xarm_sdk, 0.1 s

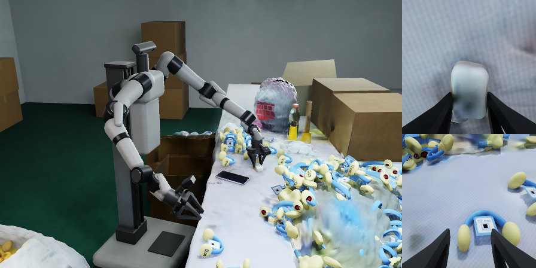R 490 -548 116, 88 12 -47, 15 -99 3, 43. L 559 116 31, 10 -13 -99, -76 -65 1, 36. Camera 881 -1586 820, -33 88 -34, 94 35 0
right.set_servo_cartesian([490.2, -548.3, 115.9, 175.7, -62.2, 12.5])
right.set_gripper_position(404)
left.set_servo_cartesian([559.2, 115.8, 30.7, 179.6, -9.8, -49.4])
left.set_gripper_position(340)

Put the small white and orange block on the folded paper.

right.set_servo_cartesian([490.1, -548.4, 115.8, 175.8, -62.1, 12.5])
right.set_gripper_position(415)
left.set_servo_cartesian([559.4, 115.9, 32.9, 179.6, -9.8, -49.4])
left.set_gripper_position(279)
